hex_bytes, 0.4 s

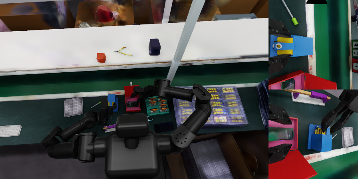R -37 1174 512, -61 79 -4, -7 -1 100, 58. L -217 1183 480, 0 77 64, 100 1 -1, 49. Camera 1274, -1 89 46, 100 2 0

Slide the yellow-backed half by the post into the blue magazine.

8008008008008008007378167FD8178097FC800B7F
